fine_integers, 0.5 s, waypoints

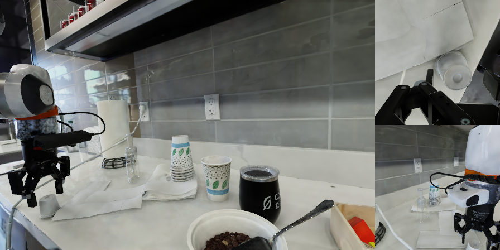R 188 304 49, 0 0 -100, -88 -48 0, 65. Camera 130 -317 268, 70 71 -9, 71 -71 -6
18767,30442,4935,-27028,15989,68,6530

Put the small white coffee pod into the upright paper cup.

18866,30526,4837,-27048,15994,45,6594
